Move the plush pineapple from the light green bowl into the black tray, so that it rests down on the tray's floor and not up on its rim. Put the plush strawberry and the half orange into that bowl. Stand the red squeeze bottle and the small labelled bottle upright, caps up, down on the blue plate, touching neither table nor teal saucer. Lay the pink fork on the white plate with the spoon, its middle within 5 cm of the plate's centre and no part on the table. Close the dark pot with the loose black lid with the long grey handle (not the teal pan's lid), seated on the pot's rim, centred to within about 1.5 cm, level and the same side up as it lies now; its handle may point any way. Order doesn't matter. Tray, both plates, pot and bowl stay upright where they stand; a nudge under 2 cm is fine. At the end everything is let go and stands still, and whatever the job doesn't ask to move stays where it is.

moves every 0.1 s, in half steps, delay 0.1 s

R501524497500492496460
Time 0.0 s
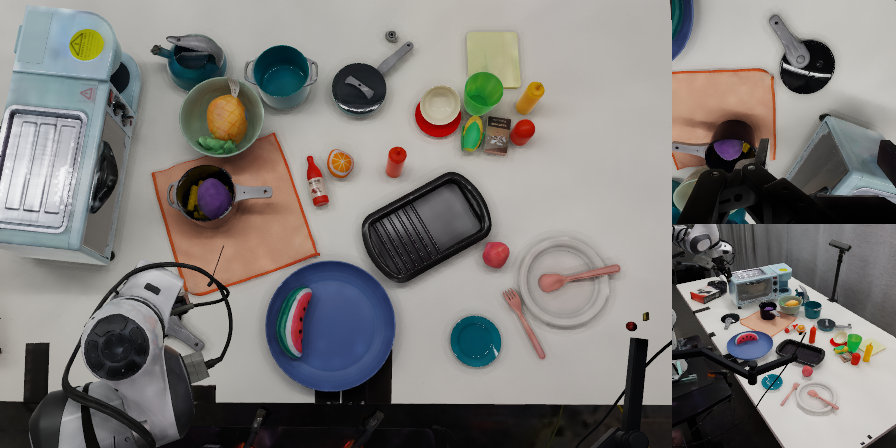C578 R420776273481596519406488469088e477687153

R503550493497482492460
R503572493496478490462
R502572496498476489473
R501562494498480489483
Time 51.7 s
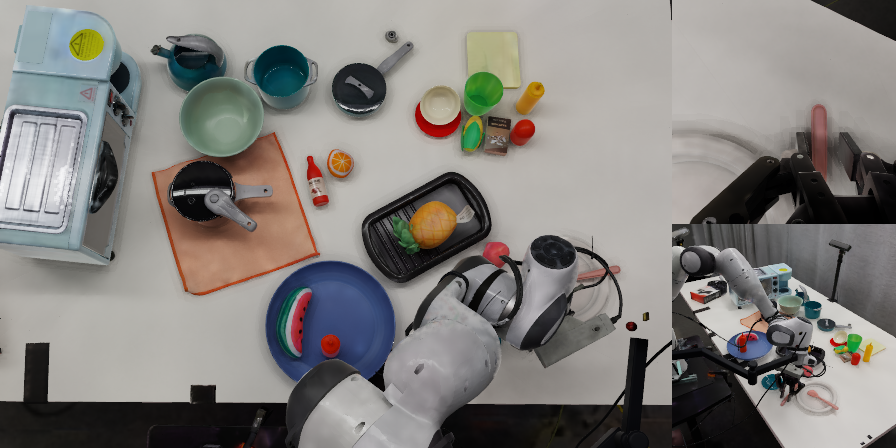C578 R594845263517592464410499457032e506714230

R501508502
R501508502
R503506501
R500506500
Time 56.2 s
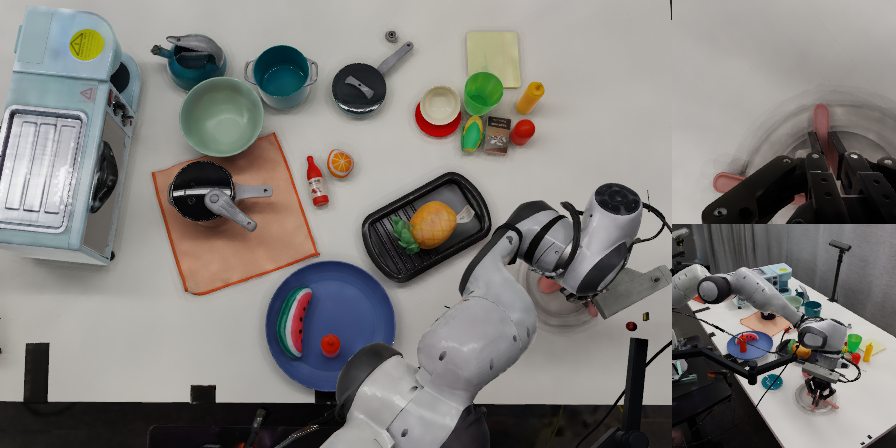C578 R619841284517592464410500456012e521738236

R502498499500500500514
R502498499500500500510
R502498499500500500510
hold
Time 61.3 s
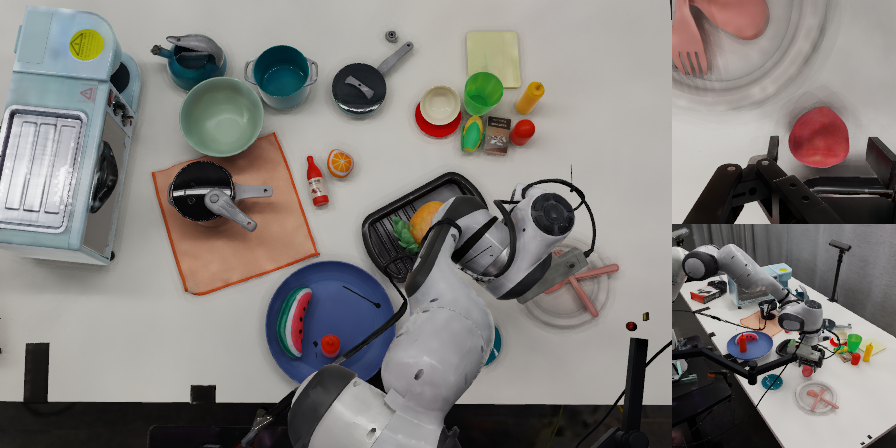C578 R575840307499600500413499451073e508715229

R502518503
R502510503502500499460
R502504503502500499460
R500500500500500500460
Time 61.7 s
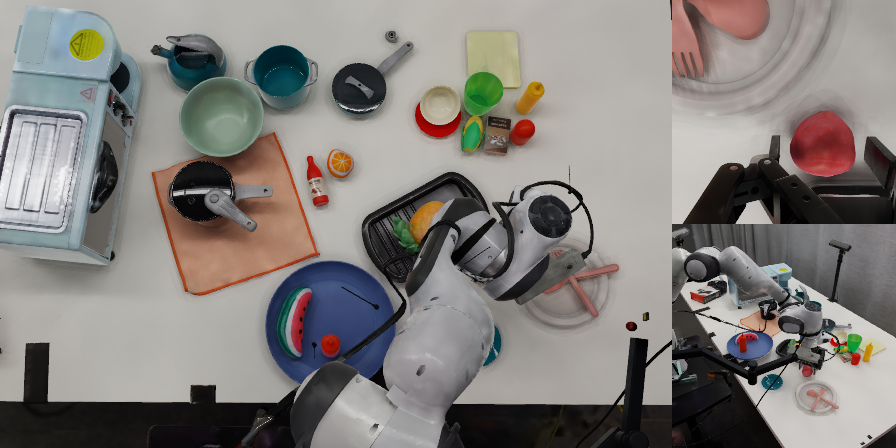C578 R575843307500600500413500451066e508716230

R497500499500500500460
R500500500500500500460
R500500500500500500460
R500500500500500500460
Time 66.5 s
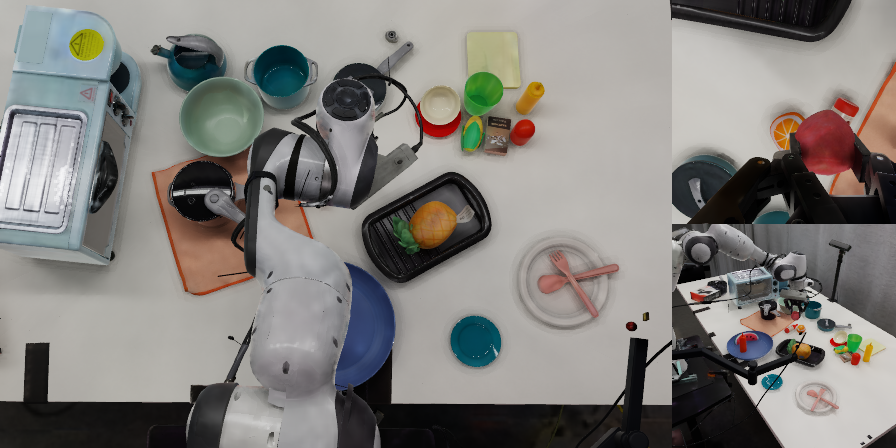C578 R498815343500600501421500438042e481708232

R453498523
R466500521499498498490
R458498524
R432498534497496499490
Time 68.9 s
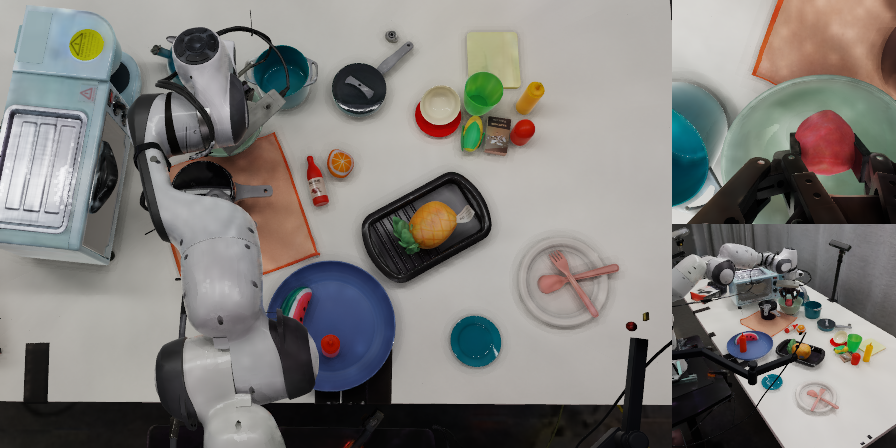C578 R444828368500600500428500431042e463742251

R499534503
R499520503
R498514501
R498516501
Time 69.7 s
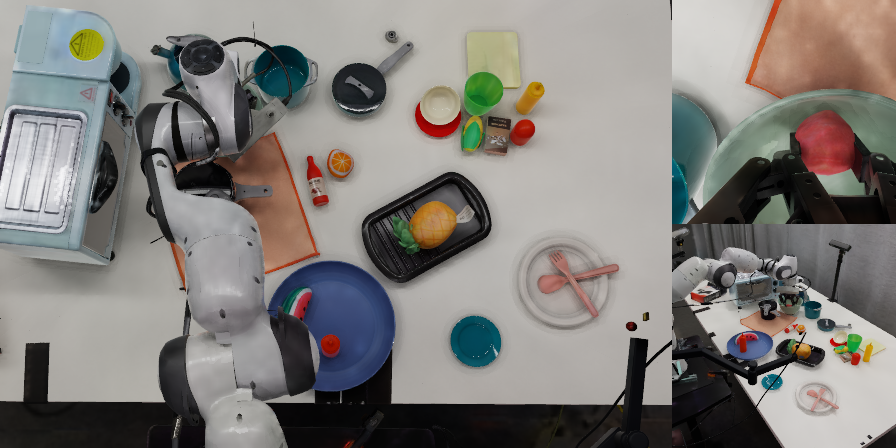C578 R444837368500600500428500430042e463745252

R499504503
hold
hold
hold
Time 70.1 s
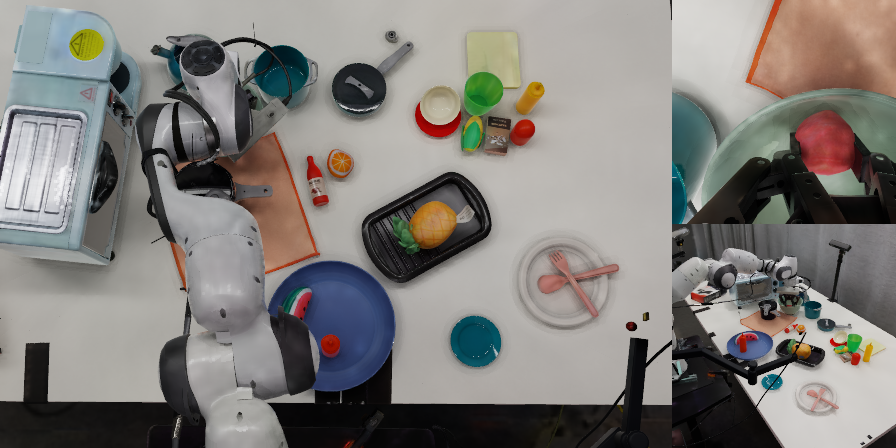C578 R444838368500600500428500430042e463746253

hold
R500502500500500500520
R500502500500500500520
R500500500500500500520
R500500500500500500513
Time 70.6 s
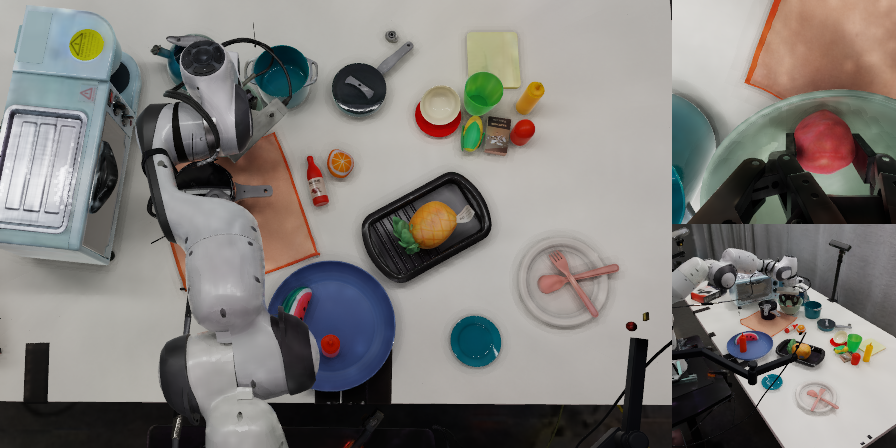C578 R444838368500600500428500430053e463746253

hold
hold
hold
hold
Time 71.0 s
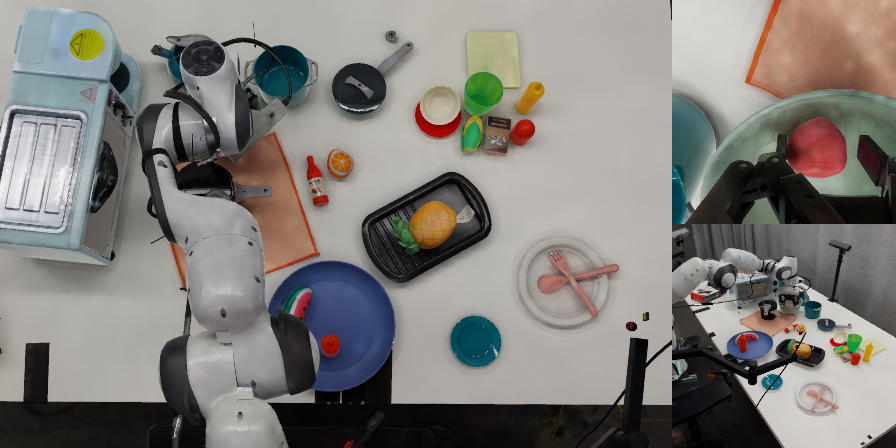C578 R444838368500600500428500430062e463745253

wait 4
R500476500
R500454500
R517422494500494500500
R533410488500490500500
R561422480500482500515
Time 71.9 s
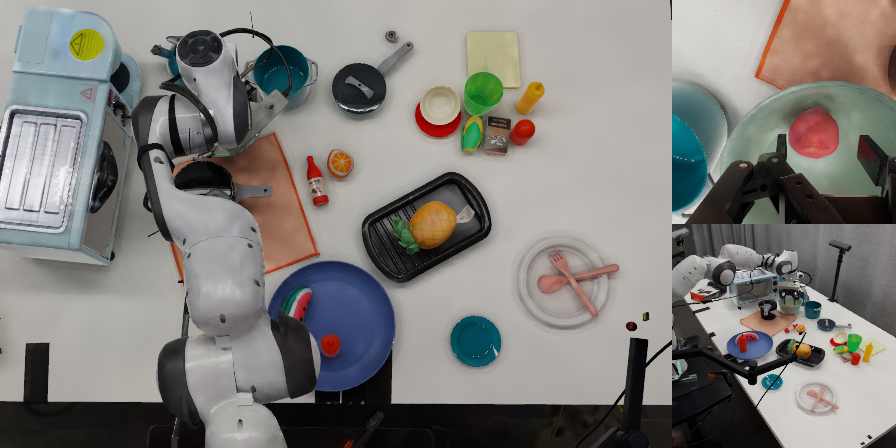C578 R446827368500600500430500428062e464740251

R574436474498476501515
R574460474498478501513
R565466480500480500500
R553472483502480499500
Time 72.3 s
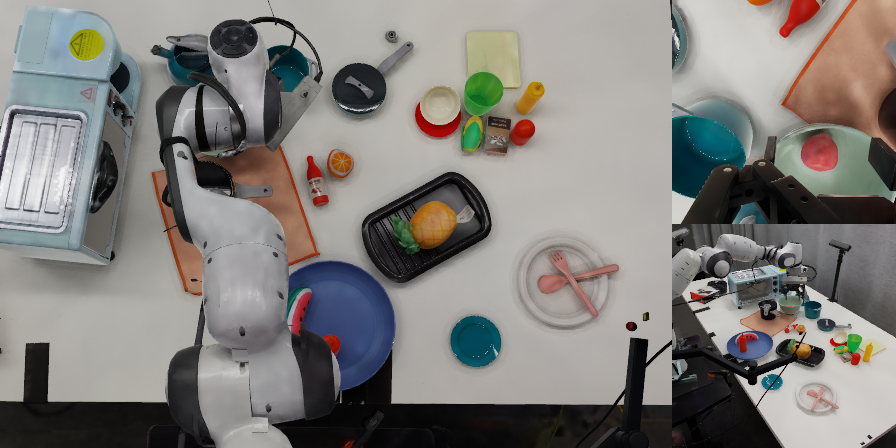C578 R461814364500600500442500418077e470728246

R556484481500480500500
R565492480501480502500
R568500480501480502500
R561510480501480502500
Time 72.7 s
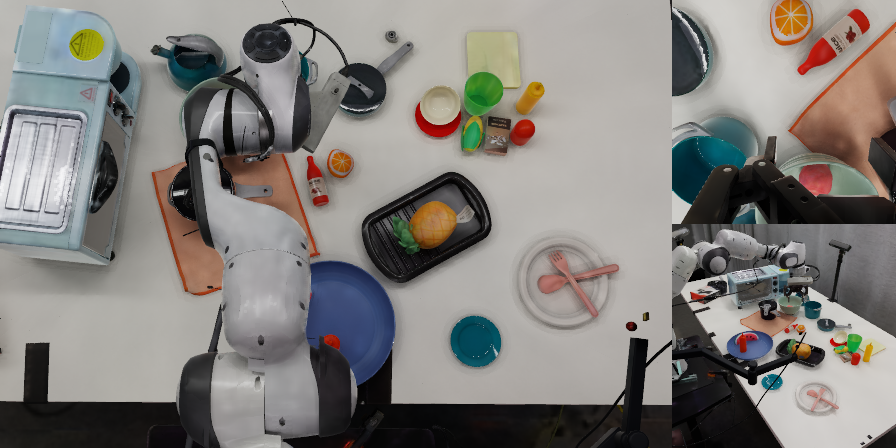C578 R474811360500600500455500411077e476721243

R556520481500480500500
R558528482500482500500
R560530483500482500500
R556528483500482500500
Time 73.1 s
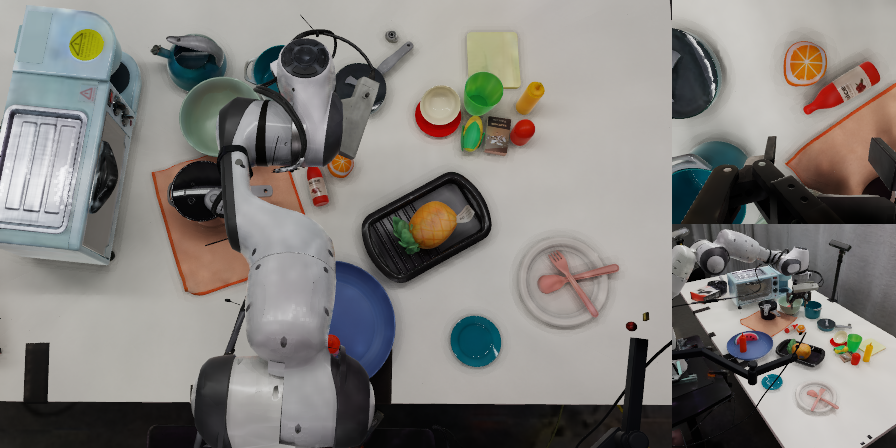C578 R487816357500600499468499405077e481719241

R550528485501486502500
R531520490501492502500
R516522495501494502500
R505526497
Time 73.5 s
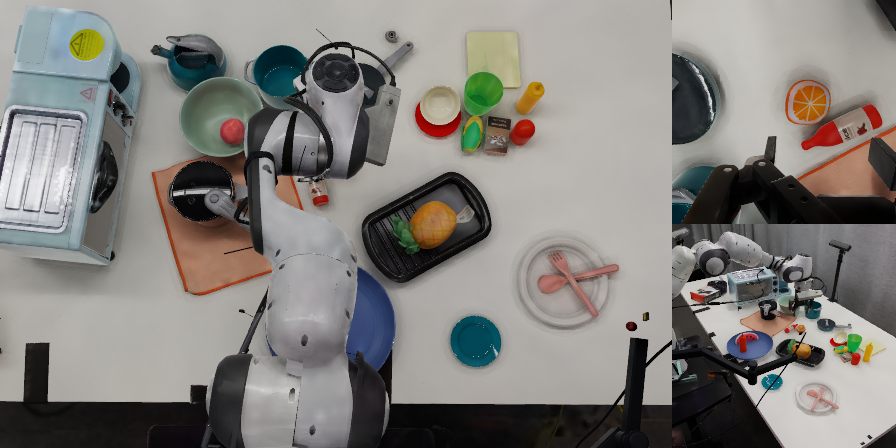C578 R496821354500600499477499403077e485719241

R506532498502496499500
R510526501
R507516500
R506512498500498500500
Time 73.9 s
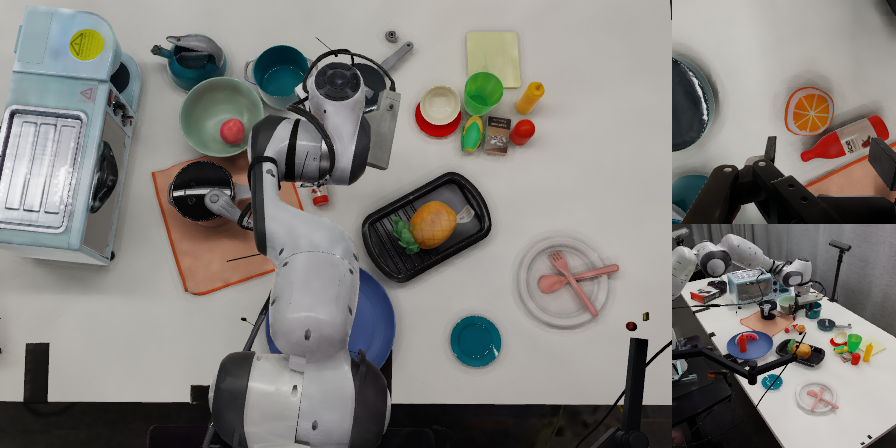C578 R497827353500600500479500402077e485720241

R507514500
R507516500
R507514500500498500500
R507512500
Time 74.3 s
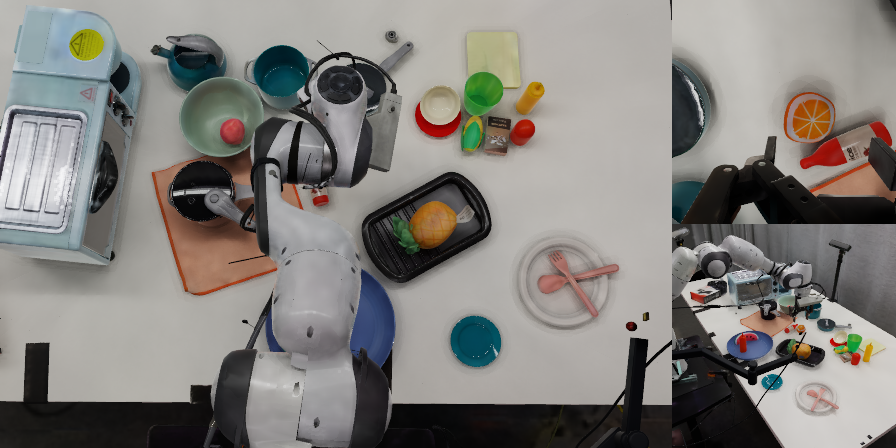C578 R497829353500600500481500402077e486721242

R506506501
hold
hold
hold
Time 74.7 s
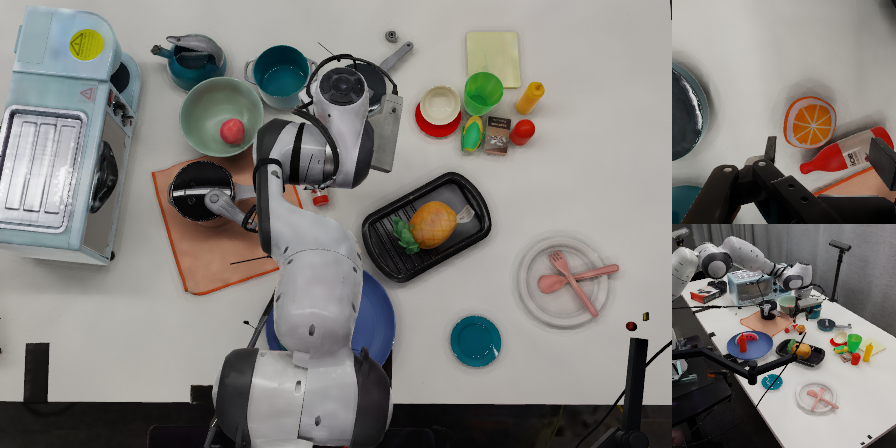C578 R498830353500600500481500402077e486722242

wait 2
R501520502
R502538503
R500532504
R500524504
R501516502
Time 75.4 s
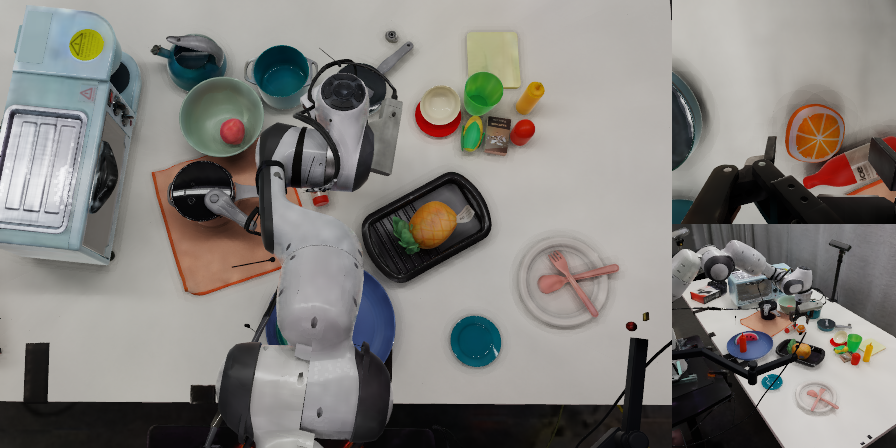C578 R498837354500600500481500402077e486725244

R502526499
R501526502
R501516502
R500510500
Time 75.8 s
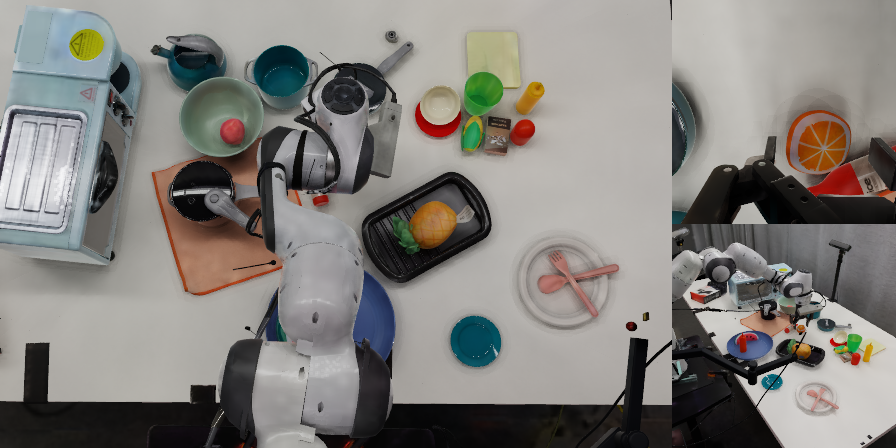C578 R498841354500600500481500402077e487727245

R500512500
R500516500
R501514502
R501508502500500500460
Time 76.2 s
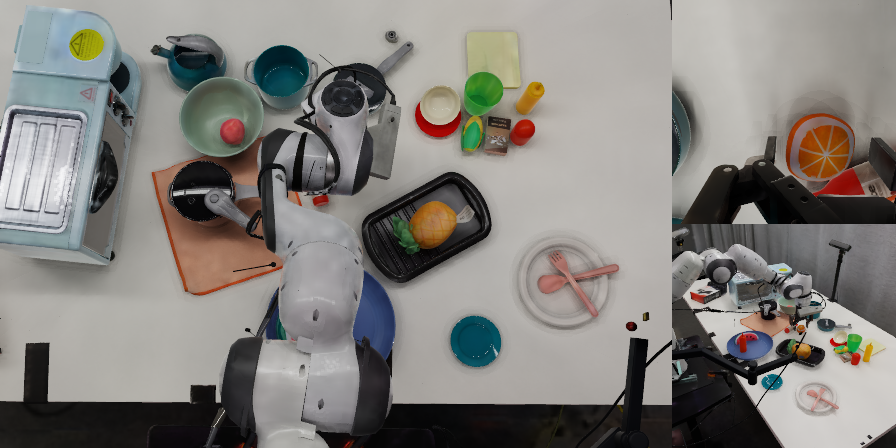C578 R498844354500600500481500402077e487728246

R501502502500500500460
R500498500500500500460
R499498498500500500460
R499498498500500500460
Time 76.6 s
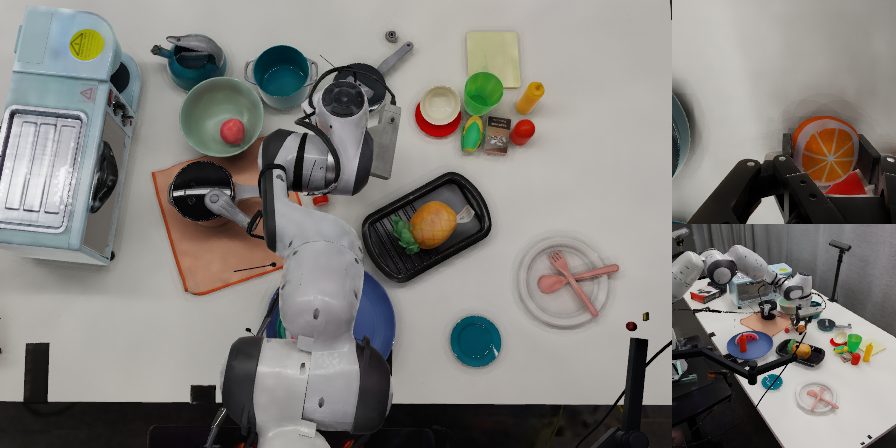C578 R498844354500600500481500402049e487729246

R499500498500500500460
R499500498500500500460
R499500498500500500460
hold
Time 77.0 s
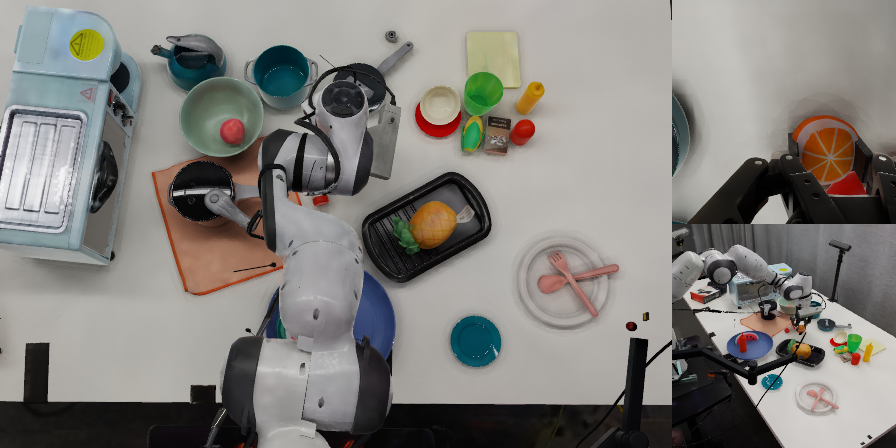C578 R498844354500600500481500402045e487728246

hold
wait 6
R500474500
R500448500502502503490
R493410500502506506490
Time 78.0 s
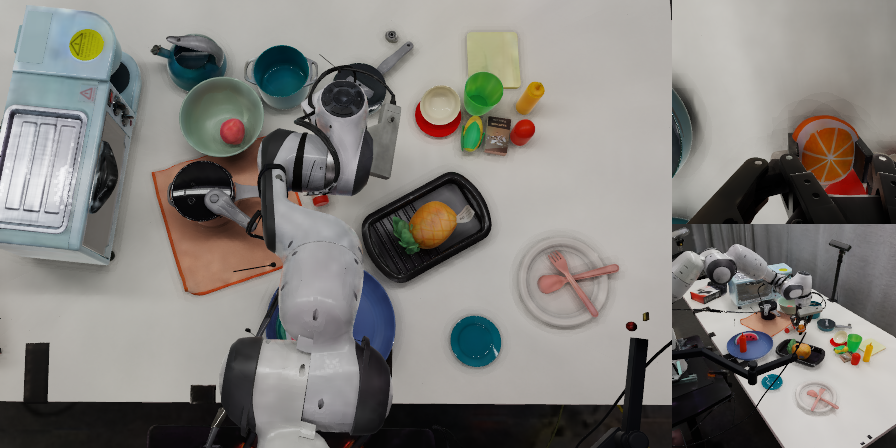C578 R498842354500600500481500402045e487727245

R487394501503508508490
R458404512504508510490
R433420521505510511490
R425452524502508511490
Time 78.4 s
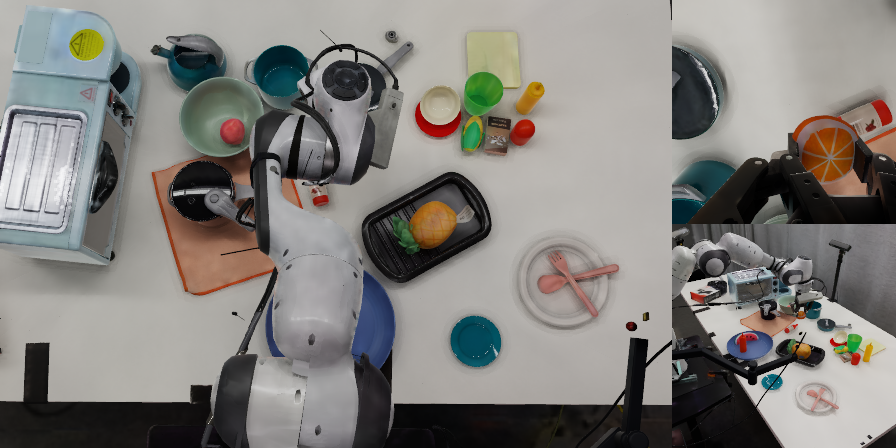C578 R493821356494600504475502403045e486718240

R436468522502506506490
R440476521502506506490
R463486516500504504490
R459492517502506506490
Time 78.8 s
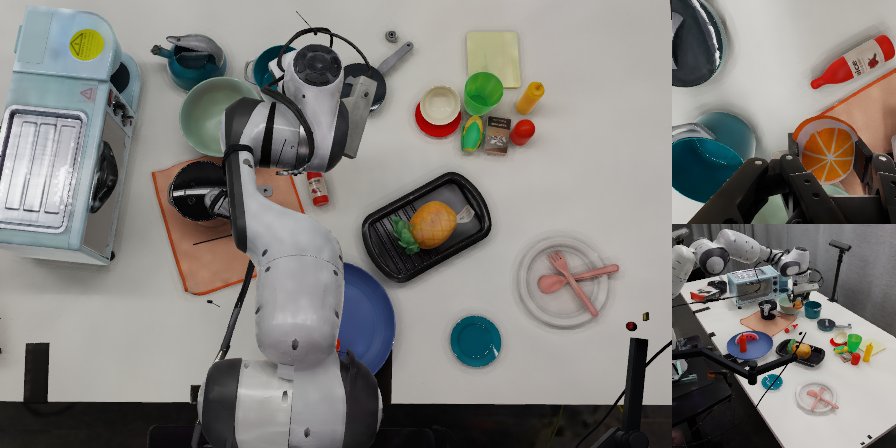C578 R479814360489599506470503404045e482718240

R450496522503508508490
R427494527503506508490
R452494518500504504490
R461504517502506506490
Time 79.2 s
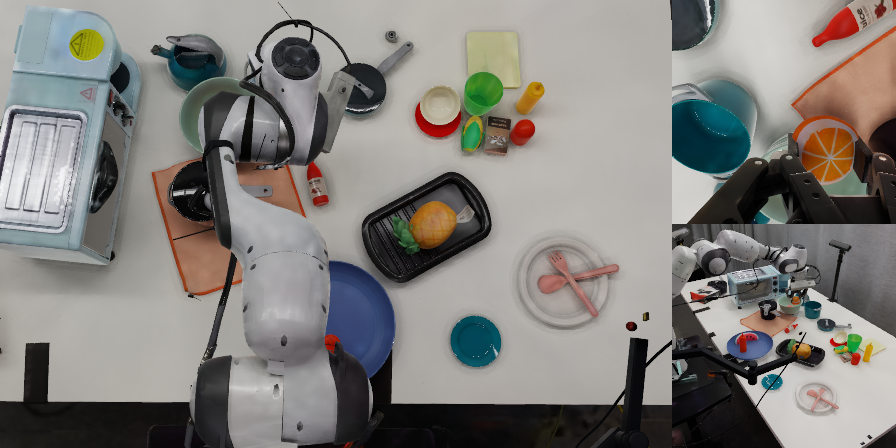C578 R467812364485599508466503406045e479720242

R455514519503508508490
R432520527504508510490
R452514518502506506490
R464518518502506506490
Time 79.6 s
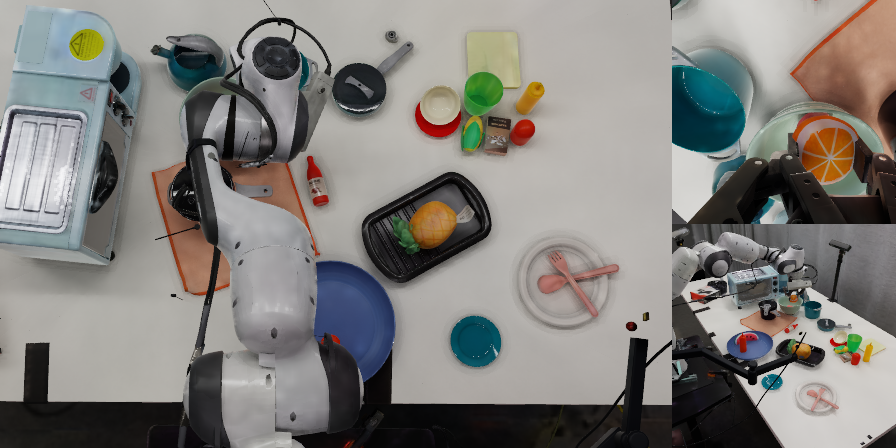C578 R457815368480598511461502408045e477723244

R458526520501506509490
R435538525502508511490
R458526520502506506490
R466520517503504505490
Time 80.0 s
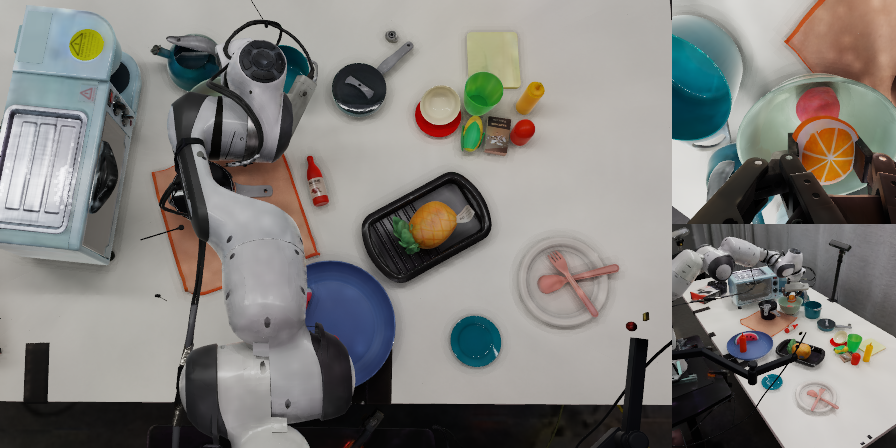C578 R447821371476596512457501410045e474729247

R460524519503506508490
R443540522502508511490
R460534519502506506490
R478522514
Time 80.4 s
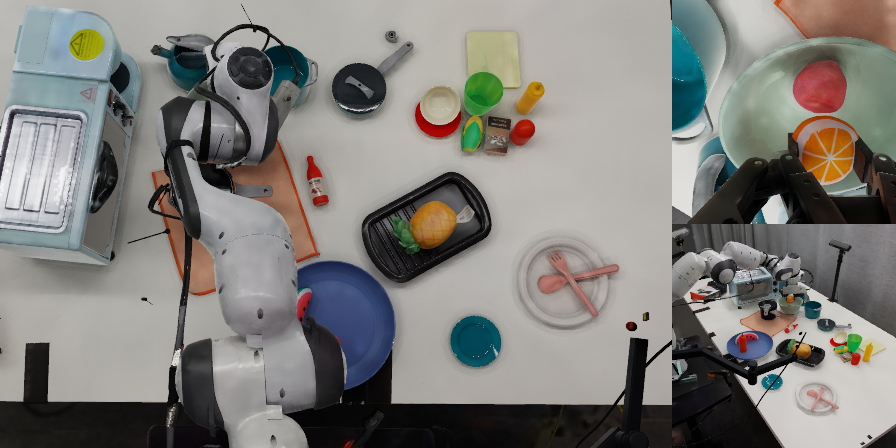C578 R438827374471595515453500412045e472734250

R487520509
R485530510499502503490
R488530510
R492518510
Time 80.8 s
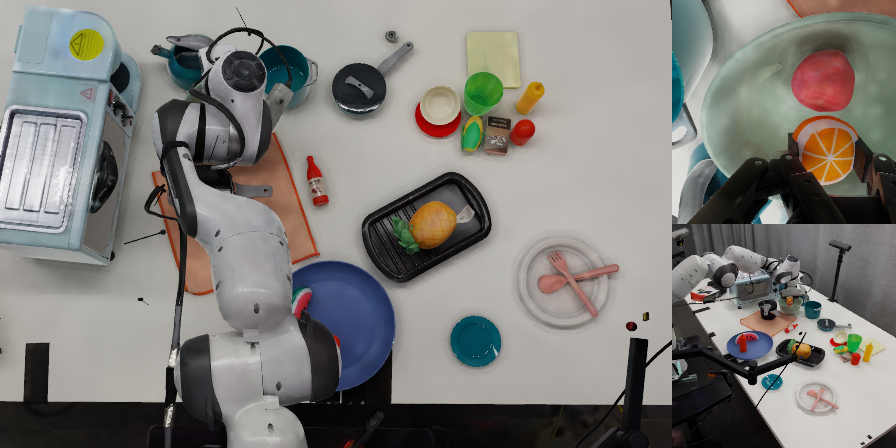C578 R434832376470594516451499413045e470739251

R492510505
R492512505
R493514504
R494514506
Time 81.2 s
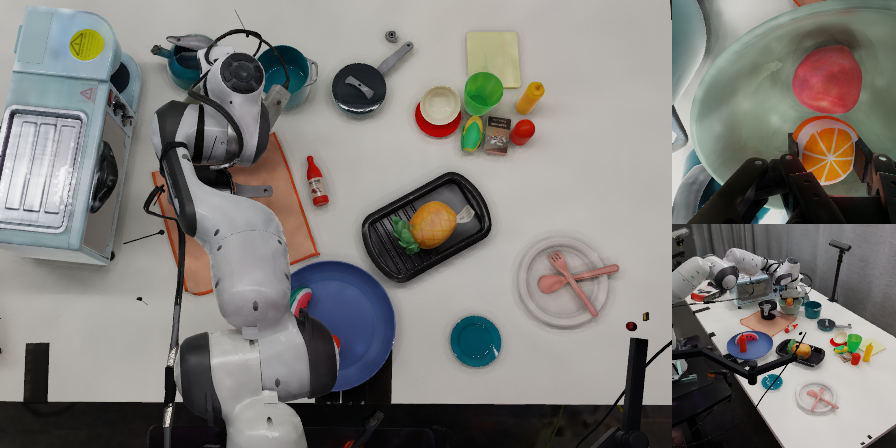C578 R433835377470594516451499413045e470742252

R494512506
R496508505
R499504503
hold
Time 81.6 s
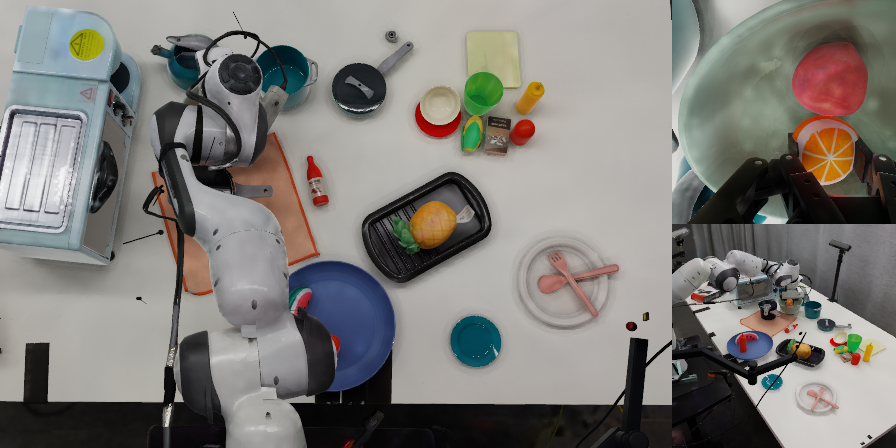C578 R431837377470594516451499413045e469744253

hold
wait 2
R501500502500500500519
R501500502501500502519
R501500502500500500519
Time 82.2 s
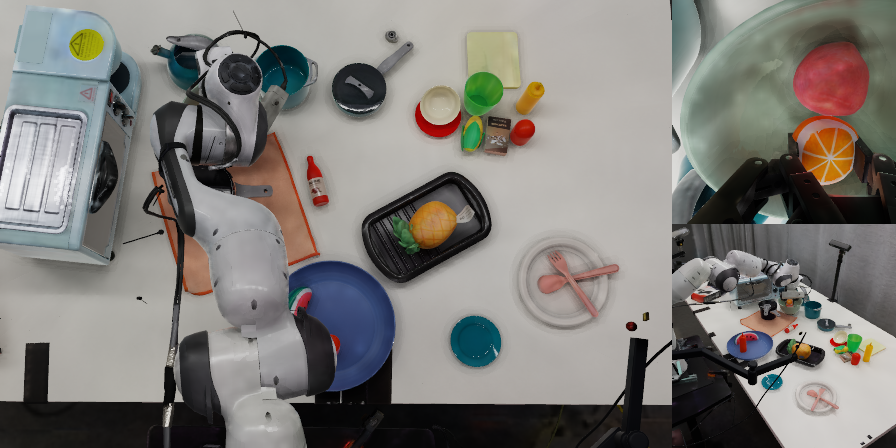C578 R432837377470594516451499413048e469744253

R500500500500500500512
hold
hold
hold
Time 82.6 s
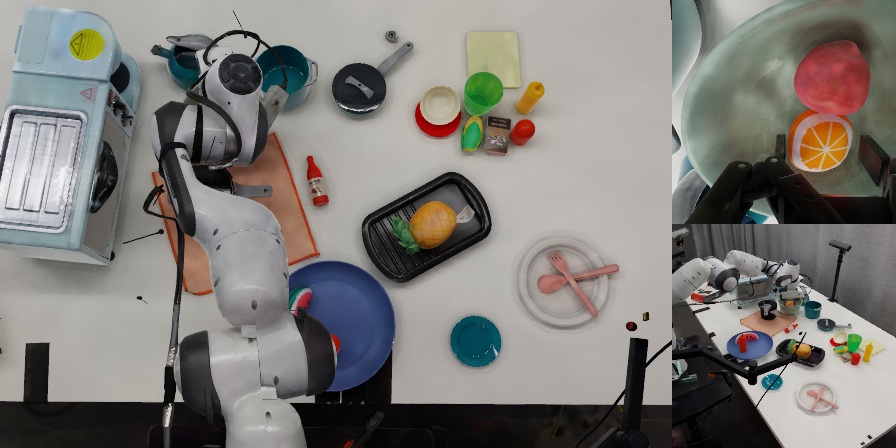C578 R432837377470594516451499413063e469744253

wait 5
R507476496498502501500
R516452492496504500500
R532418480491510496500
R542404473487514494500
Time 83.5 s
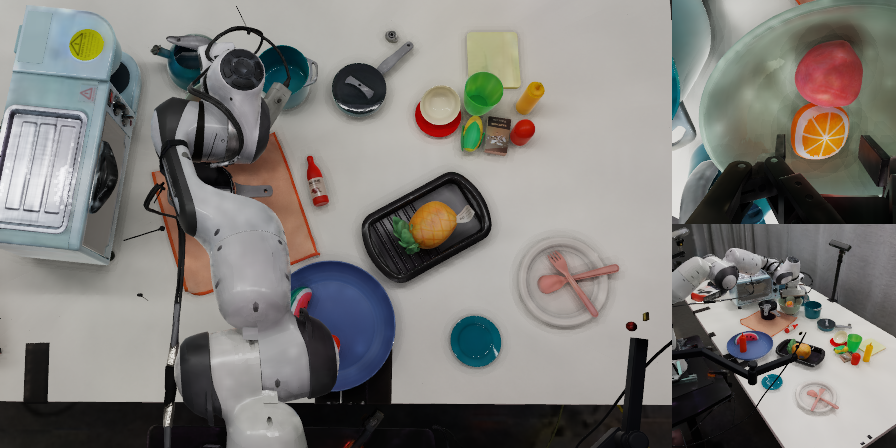C578 R434830377470594515449498414063e470740252

R551432468483518492486
R555464467480520491486
R544492477486516492489
R544498477485518491500
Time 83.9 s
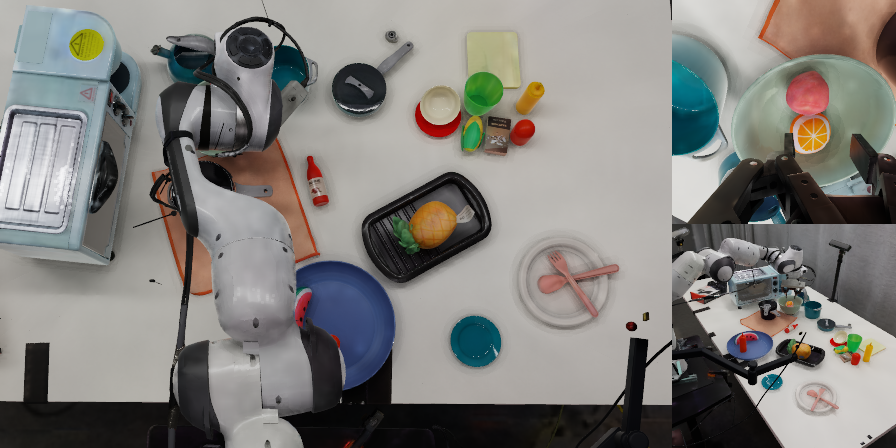C578 R445818371477597507438491422050e472732249

R553502468481524489500
R541504479487516491500
R539508483487514491500
R547514473483522487500
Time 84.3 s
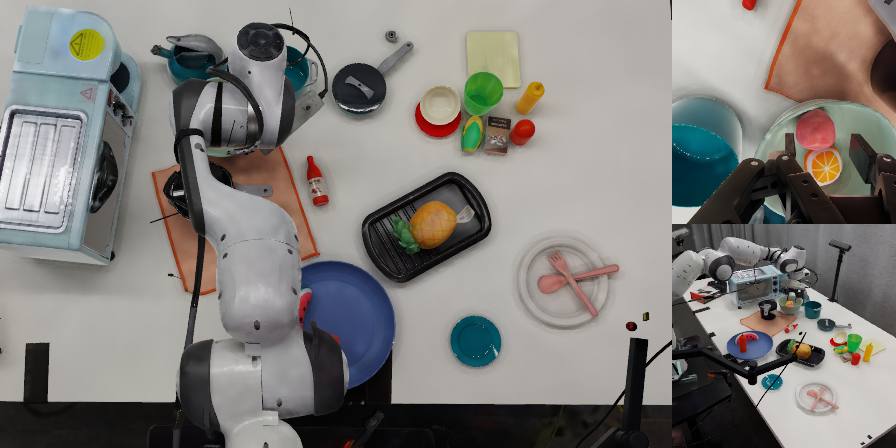C578 R454819366484599500427488432050e473731248

R540510481486516490500
R537510484489516490500
R545514474484522486500
R539512480488516489500
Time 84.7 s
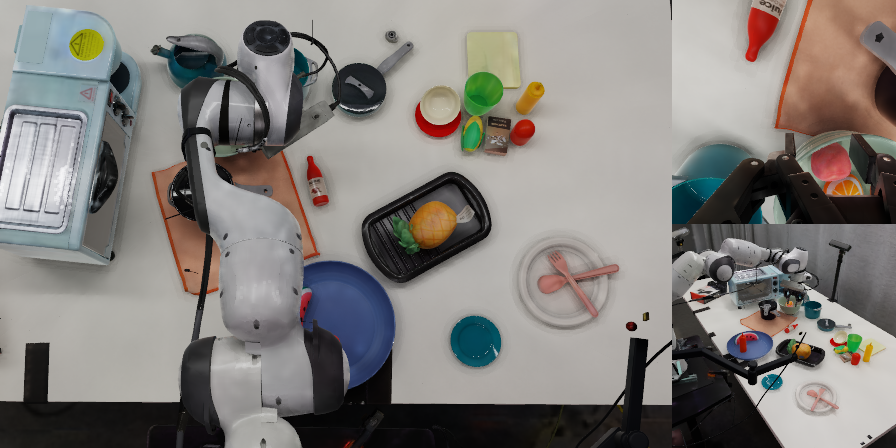C578 R463821361491599491417487445050e473733249

R538512485491516489500
R548512474486522485500
R541510479488516489500
R535510485491514489500
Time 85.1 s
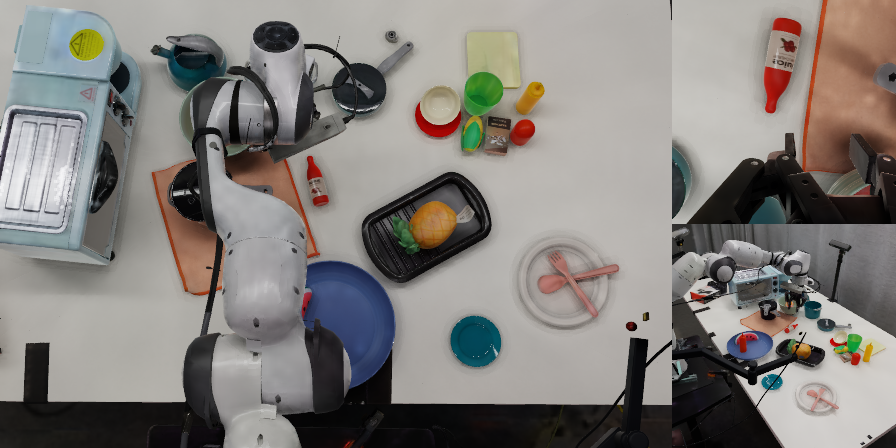C578 R473824356498598483410491458050e473735250

R533510481491518487500
R539510480490516488500
R527516487493510493500
R517518489496506493500
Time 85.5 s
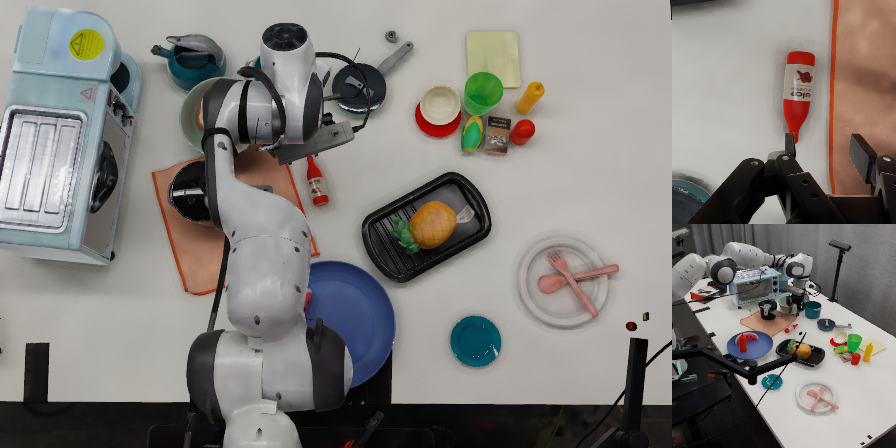C578 R480827352504597476405496469050e474737251

R512520492497506495500
R508516495498504497500
R508512495499504498500
R507510496499504498500
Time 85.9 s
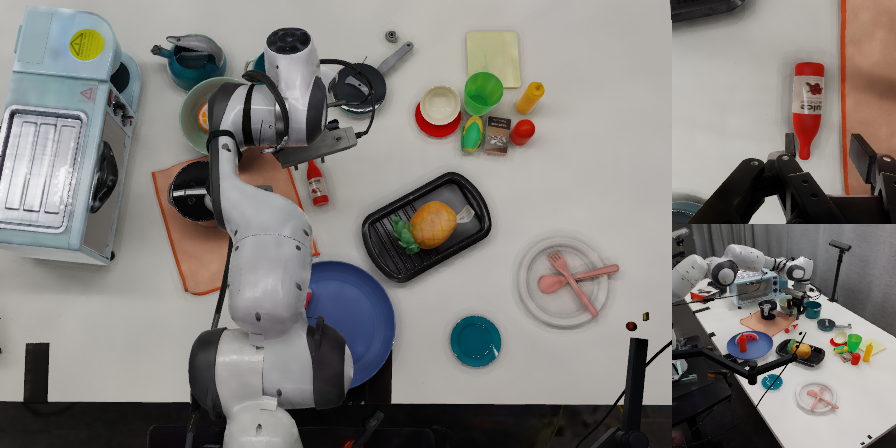C578 R483830350506596474404498472050e474739251

R506510494
R507508496498502497500
R507510496
R502504499
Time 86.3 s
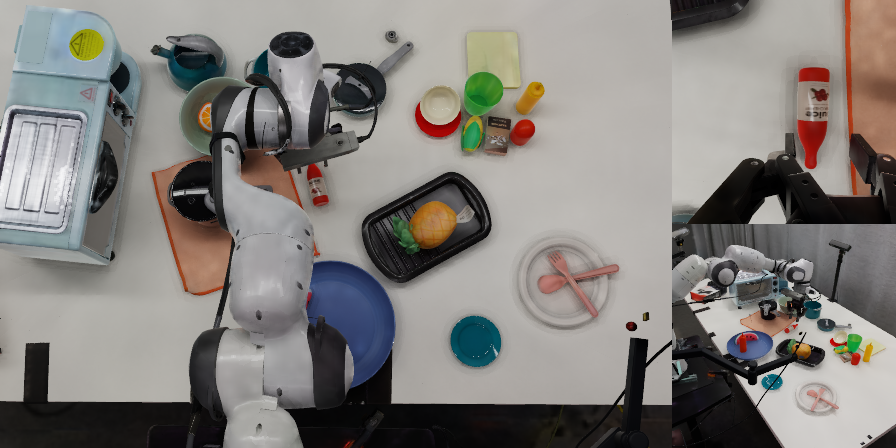C578 R484833349507596473403499474050e474739252

hold
hold
hold
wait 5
R501518494492502498500
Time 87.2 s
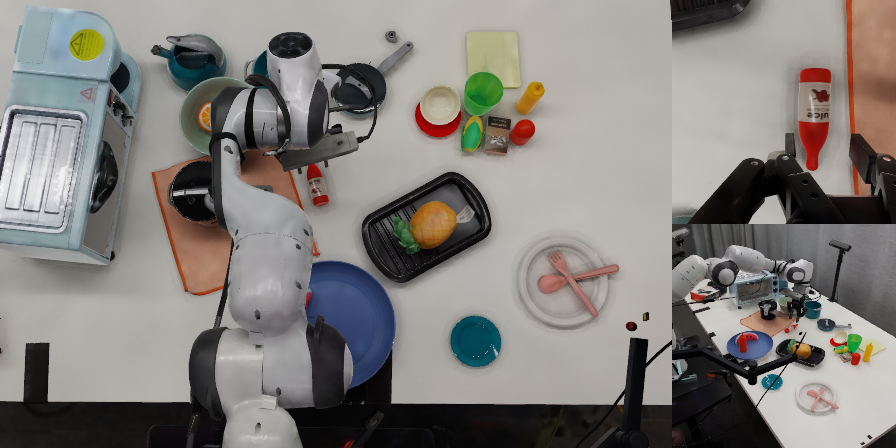C578 R484833349507596473403500474050e474741252

R504536491485502495500
R503534498488500496500
R504526500
R506512494
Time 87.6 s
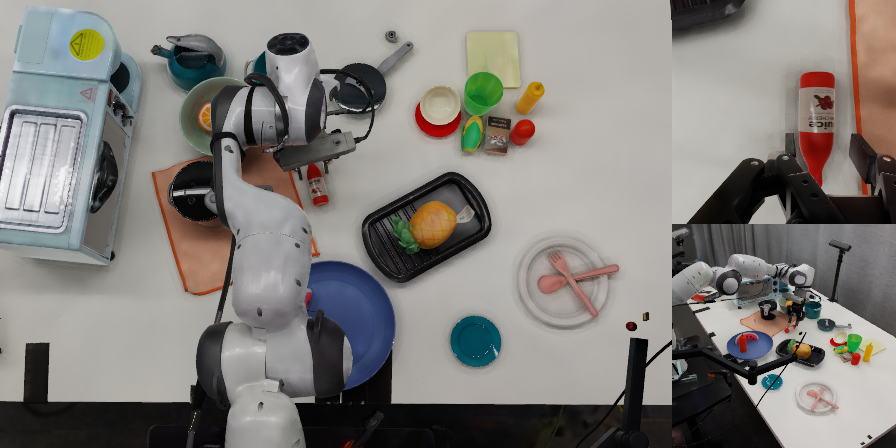C578 R484839348509593466403500475050e474751255

R505518490498502501500
R502524492
R502520496
R501512497
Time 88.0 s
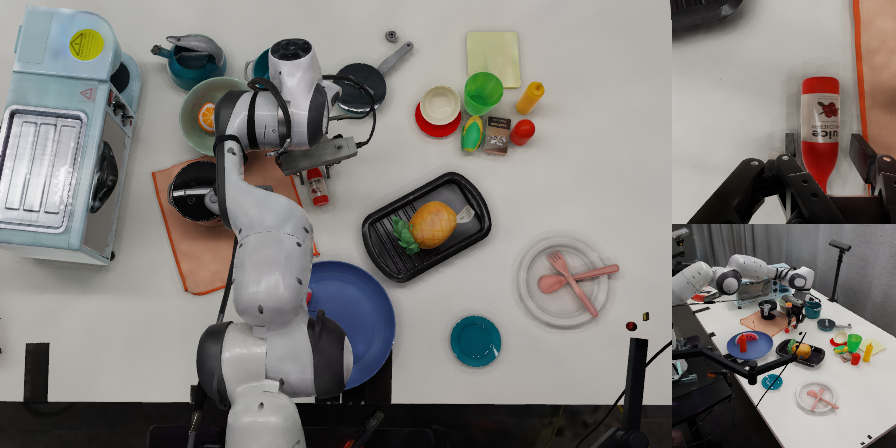C578 R485843346509593465403500475050e474750255

R501512494499500498500
R501514494
R502514496
R502510499500500500460
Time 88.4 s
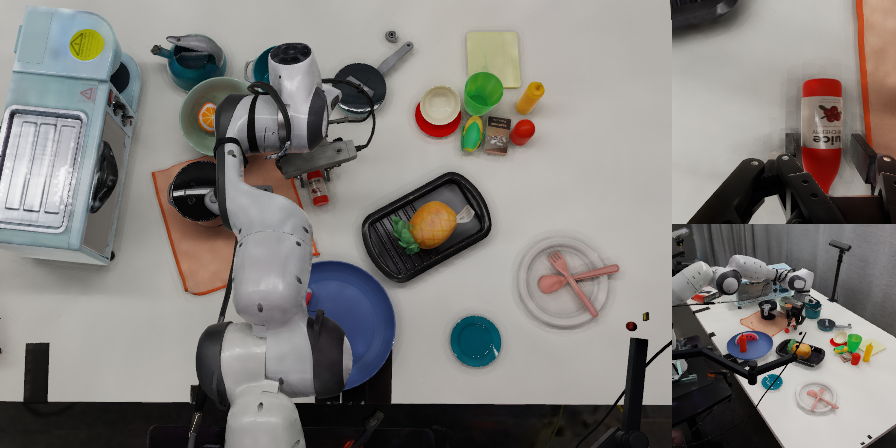C578 R485845345509593464403500475050e474750255

R503502501500500500460
R501500502500500500460
R500500500500500500463
R502502499500500500471
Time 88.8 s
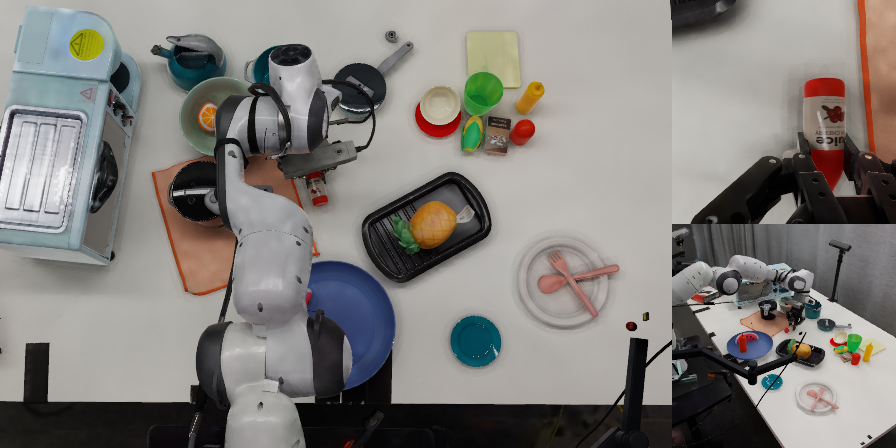C578 R485846345509593464403500476029e474751255

R502502499500500500471
R502502499500500500471
hold
hold
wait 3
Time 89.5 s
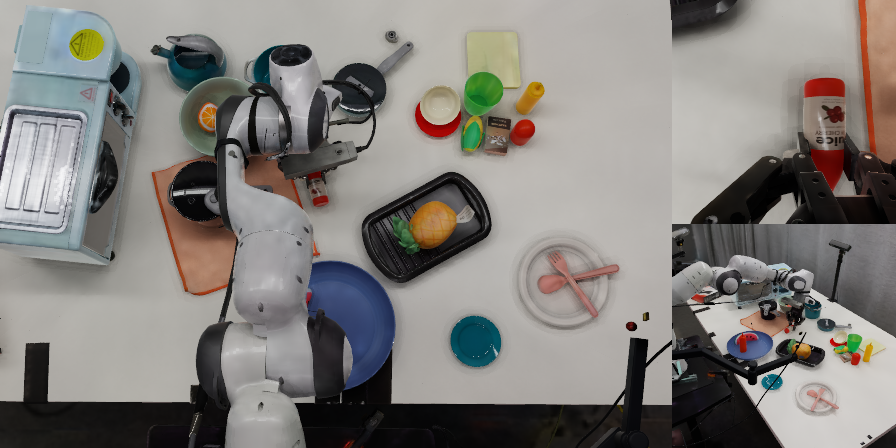C578 R485846345509593464403500475029e474749254

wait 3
R498474501503496508490
R498448501505492516490
R500418493510488527490
R500410486513486532490
R502436470516486533490
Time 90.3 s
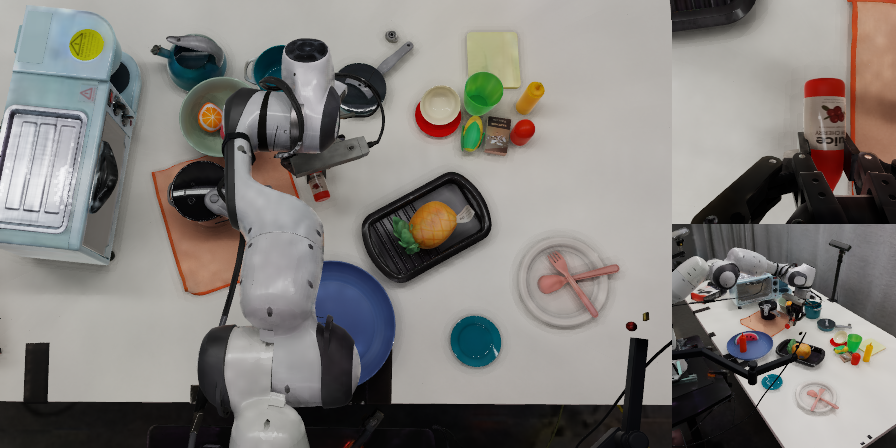C578 R486835345499595469406489468029e477738251

R504460462517484530490
R503484453518484531490
R504488450518484531490
R507492448519484530490
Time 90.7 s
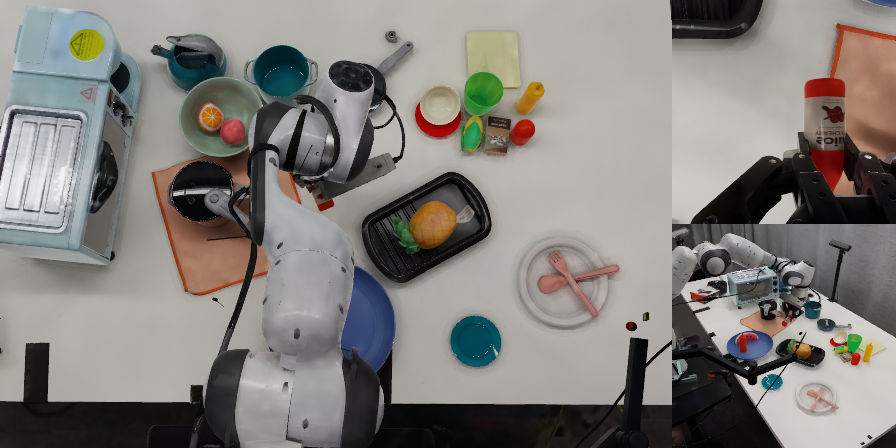C578 R487827337481596479415473455029e484719241

R507494448521484529490
R503496446524484530490
R508496445524484530490
R509496447523486528490
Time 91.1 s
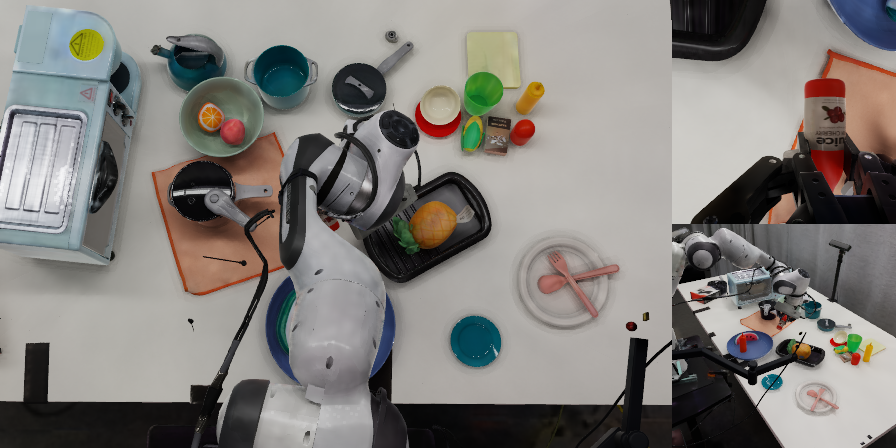C578 R488827326463592490428464440029e490708230

R507496448524486527490
R506496449527486528490
R506494446527488528490
R508492450527488528490
